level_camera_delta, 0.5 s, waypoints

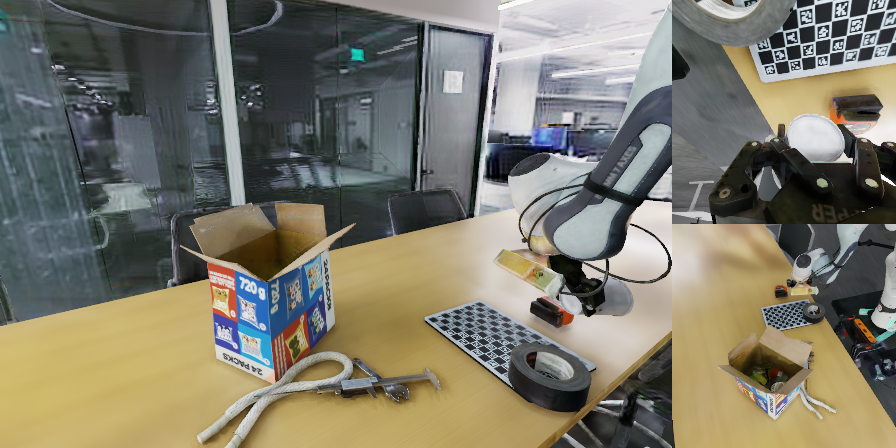R 494 379 628, 46 88 10, -23 1 97, 64. Camera 489, -1 29 96, 100 2 0

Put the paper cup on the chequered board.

R488568495500501500499
